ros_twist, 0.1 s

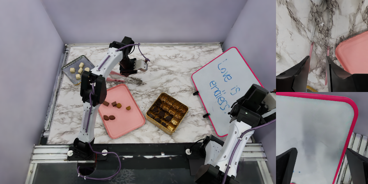R 138 -490 219, 28 -82 -50, -95 -32 0, 88. L 449 102 92, 9 -32 -94, -99 9 -12, 29. Camera -176 45 953, 50 0 -87, -1 -100 0

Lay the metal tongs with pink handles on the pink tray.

right_twist: {linear: {x: 0.000, y: 0.000, z: 0.000}, angular: {x: 0.00, y: 0.00, z: 0.00}}
right_gripper: {position: 0.088}
left_twist: {linear: {x: -0.008, y: -0.003, z: -0.011}, angular: {x: -0.03, y: -0.02, z: -0.02}}
left_gripper: {position: 0.028}
